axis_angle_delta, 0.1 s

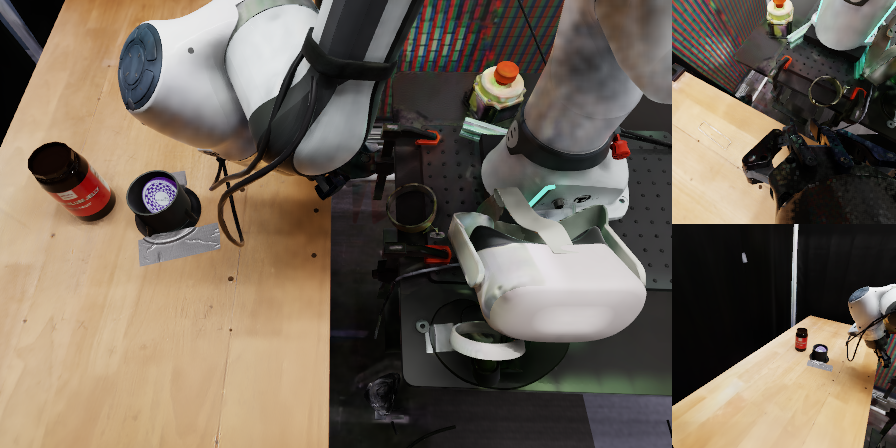R 303 38 86, -44 -32 -84, -53 85 -5, 33. Camera 274 405 621, 3 -46 -89, -100 -7 0

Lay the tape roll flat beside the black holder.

position: -3.9 -0.6 -0.6; rotation: 0.39 -0.46 -0.80 8.6; gripper: 3.4
